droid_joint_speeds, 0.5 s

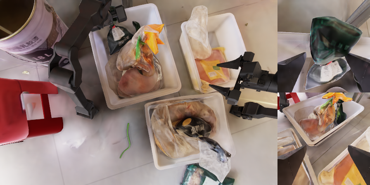R joints 0 71 75 -44 0 -1, 152 -128 287, 32 69 -65, 91 -41 1, 86. L joints 29 114 99 -46 -10 -34, 479 329 144, 51 3 -86, 28 -95 14, 81. Camera 38 197 723, 11 -4 -99, 0 -100 4

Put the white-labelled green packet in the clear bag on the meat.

[0.00, 0.00, 0.00, 0.00, 0.00, 0.00, 0.00, 0.00, 0.00, -0.02, 0.02, 0.00, -0.01, 1.00]
